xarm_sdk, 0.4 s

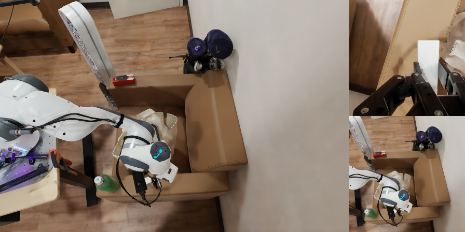R 592 -373 82, -19 -4 -98, -8 100 -3, 29. Camera 646 -557 1054, 13 44 -89, 96 -28 0
arm.set_servo_cartesian([591.7, -373.3, 82.0, -178.4, -11.2, -175.8])
arm.set_gripper_position(280)

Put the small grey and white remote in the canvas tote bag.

arm.set_servo_cartesian([596.3, -346.2, 167.3, -179.2, -7.1, -175.3])
arm.set_gripper_position(0)
